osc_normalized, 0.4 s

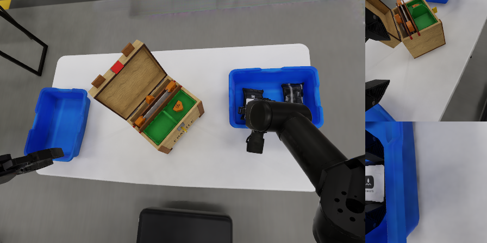R 550 -321 18, 34 -3 -94, 7 100 0, 66. L 315 271 310, 34 -35 -87, -34 82 -46, 64. Camera 296 -199 855, 23 18 -96, 6 -98 -17

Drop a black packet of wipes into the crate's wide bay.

[0.002, -0.001, 0.156, -0.002, -0.003, 0.001, 0.52, 0.339, -0.270, 0.126, 0.129, 0.077, -0.335, -0.25]
